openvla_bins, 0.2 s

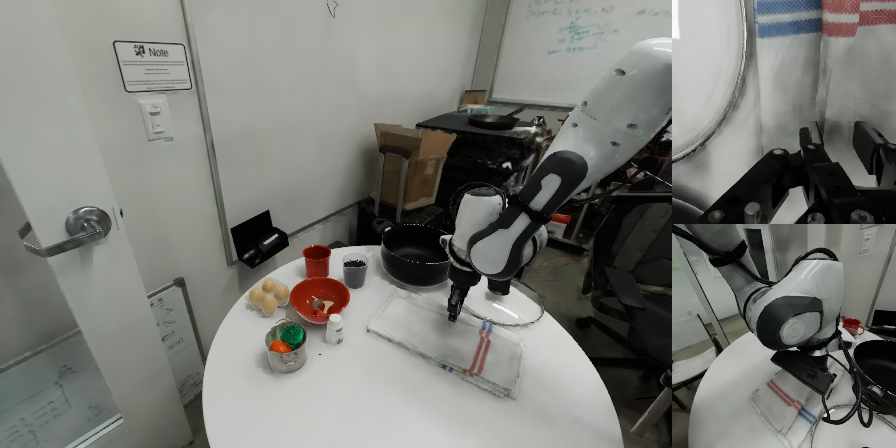R 305 232 842, -1 89 46, -56 37 -74, 31. Camera 627, 1 -89 -46

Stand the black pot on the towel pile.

128 109 120 128 128 129 88
